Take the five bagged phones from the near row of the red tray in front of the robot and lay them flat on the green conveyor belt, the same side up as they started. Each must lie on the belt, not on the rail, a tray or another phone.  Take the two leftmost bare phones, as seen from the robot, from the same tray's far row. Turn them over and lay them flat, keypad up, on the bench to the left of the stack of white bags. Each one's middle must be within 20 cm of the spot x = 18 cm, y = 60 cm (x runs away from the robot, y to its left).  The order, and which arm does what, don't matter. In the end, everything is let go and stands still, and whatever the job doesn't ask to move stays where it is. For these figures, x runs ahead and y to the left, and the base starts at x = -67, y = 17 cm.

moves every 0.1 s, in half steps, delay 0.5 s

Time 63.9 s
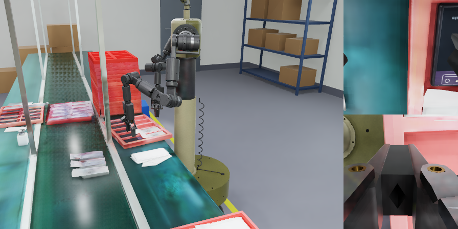C520 R474690764497596472411484457000e488616857 L441689681506600504452499588074e494622646 E500545

L514498635
L513498633
L511498632
L510504608
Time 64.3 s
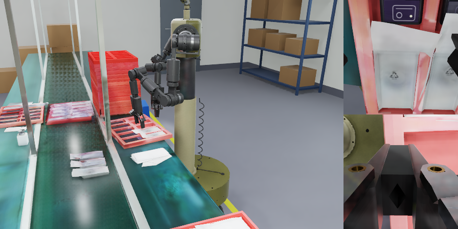C520 R474690764497596472411484457000e488616857 L451687709511599507449499586074e493628666 E500545

L508508586
L504514552e479488520
L502518524e480492495
L500512506
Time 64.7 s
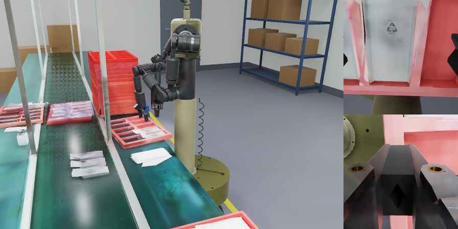C520 R474690764497596472411484457000e488616857 L454687737512599507449500586074e490628686 E500545

hold
hold
hold
B498505499
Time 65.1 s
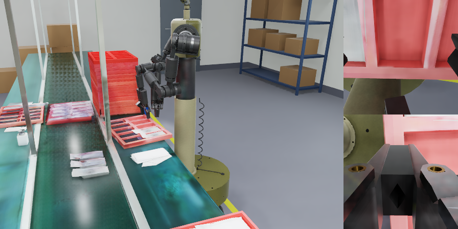C520 R474690764497596472411484457000e488616857 L455689753511599508449499586074e487625696 E500545

B496510498
B494514497
B493516497
B492517497
B492517497
B492517497
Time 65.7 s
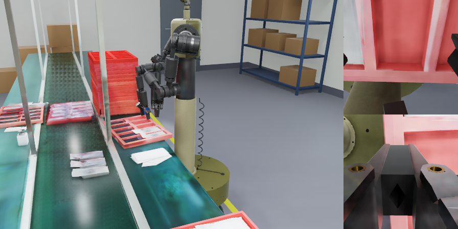C520 R474690764497596472411484457000e488616857 L455690753512599507449499586074e487625695 E500545

B492517496
B492517496
B492517496
B492517496
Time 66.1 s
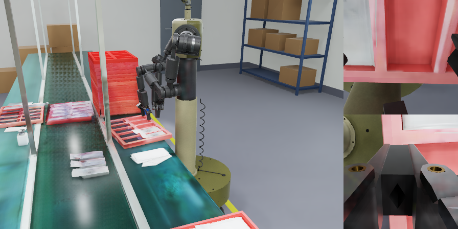C520 R475690760497596472411484457000e490616853 L457690750512599507449499586074e488625691 E500545

B492517497
B492517497
B492517497
B492517496
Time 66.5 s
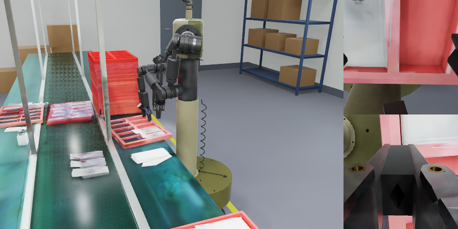C520 R477690756496596472411484458000e492616849 L458690746512599507450499587074e489625687 E500545

B492517496
B492517496
B492517496
B492517497
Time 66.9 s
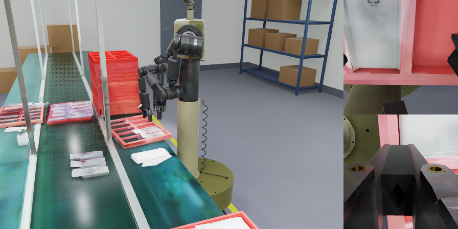C520 R479690752496596472410484459000e495616845 L460690742512599507451499587074e490625683 E500545

B494513498
B496508498
hold
hold
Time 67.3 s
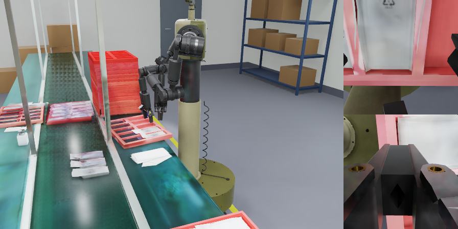C520 R480690748496596472410484459000e497616841 L462690738512599507451499587074e491625679 E500545

hold
hold
R498502498 L500504500
R496506498 L500510500
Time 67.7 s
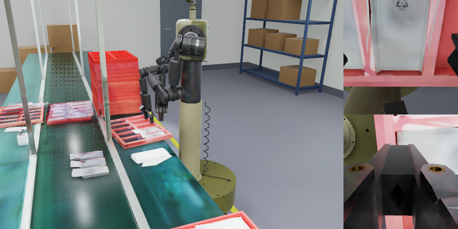C520 R482690745496596472410484460000e499616838 L463690735512599507452499588074e492625676 E500545

R494516497500498500500 L502522502
R489524495 L502532502
R487526493500498500500 L502540500e495500486
R487530491500496500500 L502544502e495500486
R487526491 L502538500
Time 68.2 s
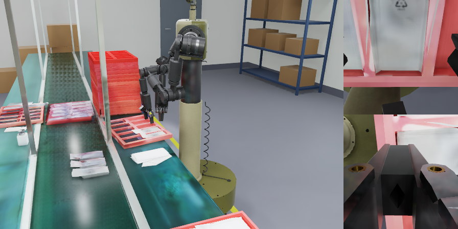C520 R482691745496596472410484460000e499616838 L463691735512599507452499588074e492625676 E500545

R489520493 L500530500
R493512495 L498520500
R496506496 L500510500
L500504500
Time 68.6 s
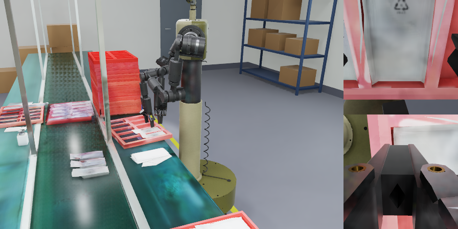C520 R480696744496596472411484458000e499616837 L463699735512599507452499588074e493626674 E500545

hold
hold
hold
R500506500 L500500498
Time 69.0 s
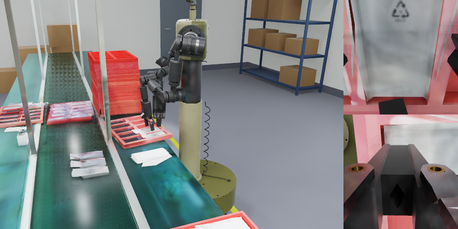C520 R478700743497596472411484457000e499616835 L463704736512599507451499587074e493626673 E500545

R498514500 L500500496
R504514502 L502500496
R511510505 L504500496
R511508507 L502502498
R511506507 L500506500
R513504507 L500508500
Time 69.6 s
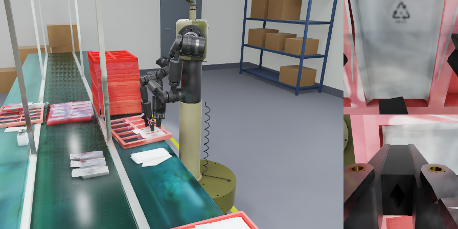C520 R478701743497596472411485457000e500616835 L463705735512599507451500587074e493626673 E500545

R513504509 L500508500
R504504502 L500508500
R493502495 L500508500
R491502495 L500504500
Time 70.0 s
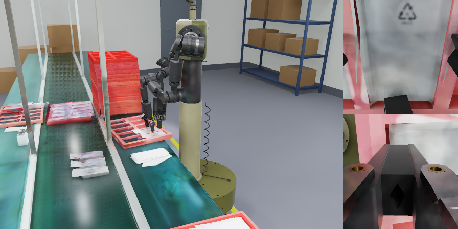C520 R479703743497596472411484457000e501617835 L464705735512599507451500587074e493626672 E500545

R489500495
R491500495
R493500495
R491498495
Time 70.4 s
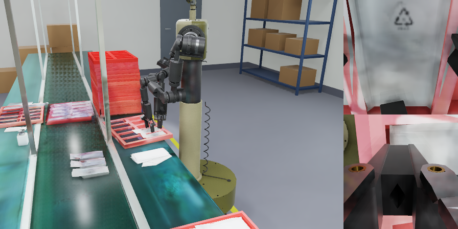C520 R479704743496596471411483457000e502617836 L464707735512599507452499587075e493626672 E500545

R489498495
R491498495
R491498495
R500500500500500500500 B500500500
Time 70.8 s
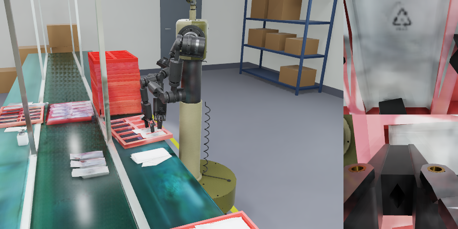C520 R479704743498596472411485458000e501617835 L464707735512599507452499587077e493626672 E500545

R500500500
R496506502
R504502504
R502502504
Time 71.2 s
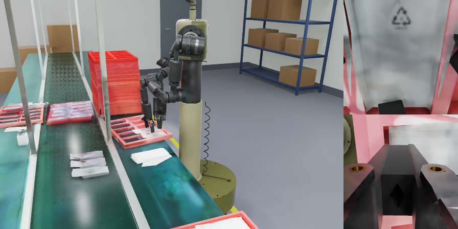C520 R479704743498596472411486457000e501616835 L464707735512599507452499588077e493626672 E500545

hold
hold
hold
R500488500 L500494500
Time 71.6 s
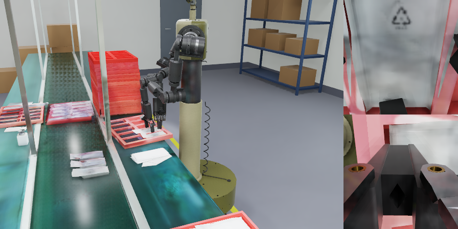C520 R479704743499596472410487458000e501616834 L464707735512599507452499588077e493626672 E500545

R500478500 L500488500
R500474498 L500486500
R500474500 L500486500
R500486500 L500492500
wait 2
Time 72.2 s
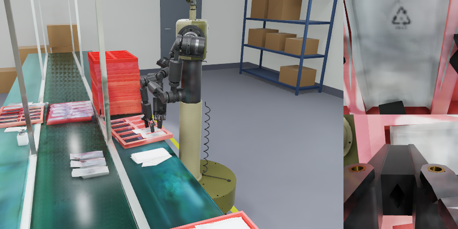C520 R479703743499596472410486458000e501616835 L464707735512599507452500588077e493626672 E500545

hold
R500494500 L500498500
R500488500500500502500 L500496500
R498490498 L500494502
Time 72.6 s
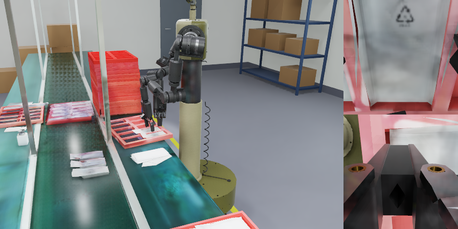C520 R479699743498596472411486458000e500616835 L464705735512599507452500588077e493626672 E500545

R496494496 L500492504
R491506495500498502500 L498500502
R487520493 L500508500
R491516495 L500506500
R495508494 L500504500
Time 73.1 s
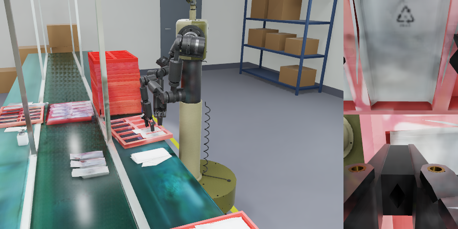C520 R480698743498596472410486458000e500616835 L464705735512599506452500588077e493626672 E500545

R498504496
hold
hold
hold
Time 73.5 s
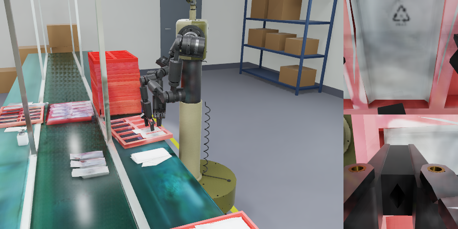C520 R478700742498596472411485457000e500615834 L463704735512599507452500588077e493626673 E500545

R500504502 L500504500
R502510504 L500506500
R509510505 L500508500
R511510507 L500508500
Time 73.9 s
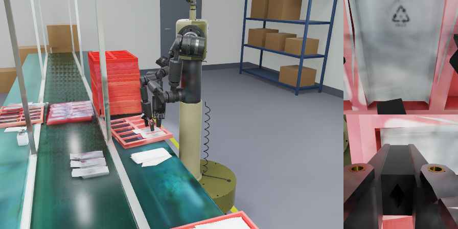C520 R478701742497596472411485457000e500615834 L463705735512599507452500588077e493626673 E500545

R513508507 L500508500
R513506507 L500508500
R513506507 L500504500
R513504507
R502502502
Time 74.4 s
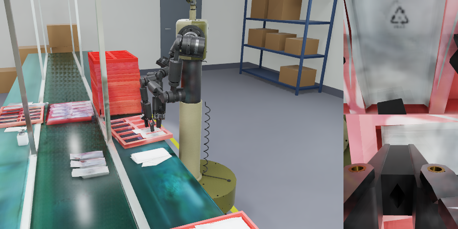C520 R478702743497596472411485457000e500616834 L463706736512599507452499588077e493626673 E500545

R494502497
R491502495
R491500493
R493500495
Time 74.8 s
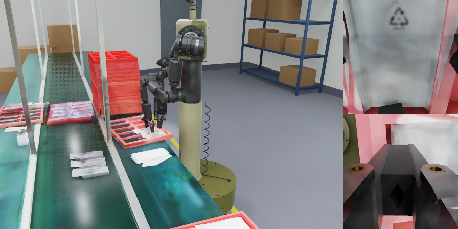C520 R479703743496596472411484457000e501617836 L463707736512599507452499588077e493626673 E500545

R493500495
R491498495
R491498495
R493498495
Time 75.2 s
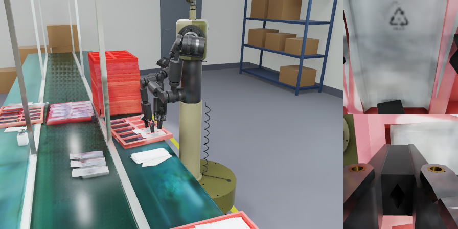C520 R479704743497596472411485457000e501617835 L463707736512599507451499587077e493626673 E500545

R493498495
R492498497
R492498497
R496496496
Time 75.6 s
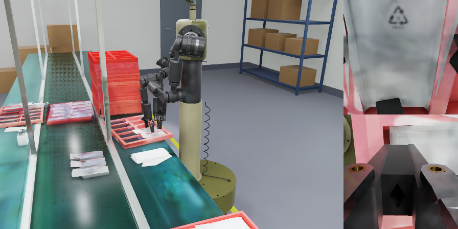C520 R479704743498596473411486457000e501616834 L463707736512599507452499587077e493626673 E500545

R496492498
R496492498
R496492498
R496490498
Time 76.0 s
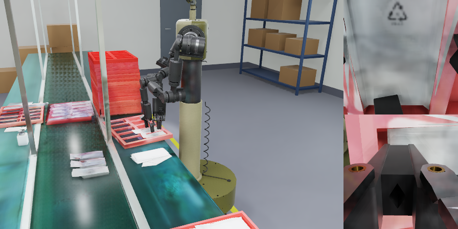C520 R478704742499596472411486457000e500616833 L463707736512599507452499587077e493626673 E500545

R498490500e506504501
R496490498e506504501
R496488498
R496488498
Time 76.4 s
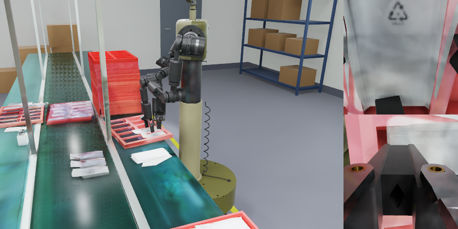C520 R478704742499596473411487457000e500615833 L463707736512599507452499587077e493626673 E500545

R496488498
R496488498
R496488498
R494488499
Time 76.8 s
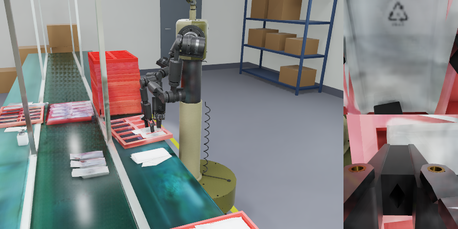C520 R478702742499596473411487457000e500615832 L463707736512599507452499587077e493626673 E500545

R494486499
R496486498
R494488497
R494488497
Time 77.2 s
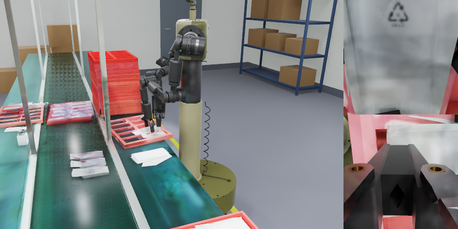C520 R478699742499596473411487457000e500615832 L463707736512599507452499587077e493626673 E500545

R494488499
R494488497 L500494500500500500491
R494488497 L500488500500500500491
R494492499 L500488500500500500488
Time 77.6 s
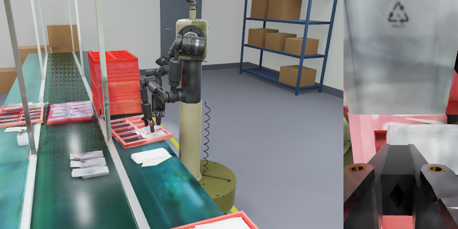C520 R477697742499596473411487457000e499614832 L463707736512599507452499587077e493626673 E500545

R496496498 L500490500500500500495
L500492500500500500494
L500492500500500500495
L502494498500500500491
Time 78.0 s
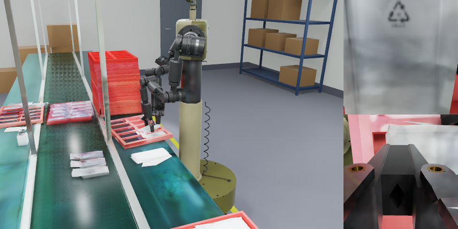C520 R477695741499596473411487457000e498614832 L463706736512599507452499588072e493626673 E500545

L502496498500500500494
L500496500500500500485
L500498500500500500491
L502498500500500500491
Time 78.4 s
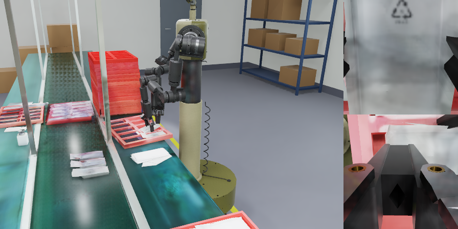C520 R476694741499596473411487457000e498613832 L463705735512599507452500588062e493626673 E500545

L502498500500500500491
hold
hold
R515496508
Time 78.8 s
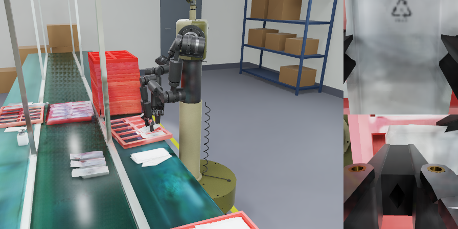C520 R476694741498596473411486457000e498613832 L463704735511599507452500588059e493626672 E500545

R528494517
R537494522 L500496500
R543494524 L500492500
R532494519 L502482502
R521496512 L504476502
